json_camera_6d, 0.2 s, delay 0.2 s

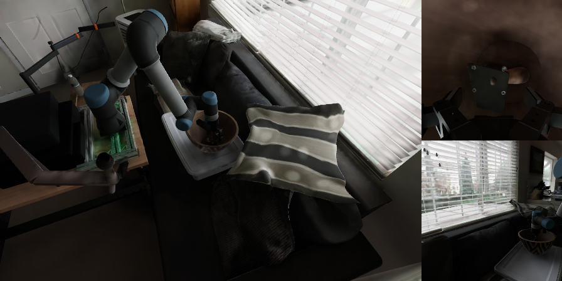R 19 -20 1260, 9 70 71, -70 -46 55, 85. Camera 1180, -1 -65 -76
{"arm": {"position": [0.019, -0.020, 1.260], "rotation": [-0.709, 0.542, -0.451, -0.699, -0.460, 0.547], "gripper": 0.085}}

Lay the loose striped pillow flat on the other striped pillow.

{"arm": {"position": [0.022, -0.048, 1.222], "rotation": [-0.664, 0.691, -0.285, -0.732, -0.525, 0.433], "gripper": 0.085}}
